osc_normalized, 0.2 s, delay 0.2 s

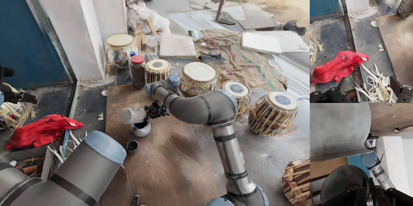R 489 13 173, -78 62 -8, -62 -77 14, 9. L 381 528 420, 49 -2 -87, -2 -100 2, 87. Camera -106 -54 938, 69 1 -72, 2 -100 1

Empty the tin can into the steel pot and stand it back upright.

[0.000, 0.000, 0.000, 0.000, 0.000, 0.000, 1.00, 0.000, 0.000, 0.000, 0.000, 0.000, 0.000, -0.99]
